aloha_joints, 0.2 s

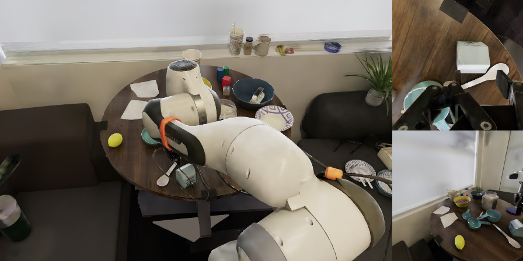R joints 12 -32 12 -143 7 111 -12, 342 166 121, -1 1 -100, -54 84 1, 52. Camera -306 171 897, 70 -4 -71, -6 -100 0
[0.205, -0.550, 0.215, -2.496, 0.124, 1.945, -0.209, 0.58]

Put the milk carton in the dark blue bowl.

[0.200, -0.565, 0.230, -2.513, 0.119, 1.955, -0.181, 0.58]
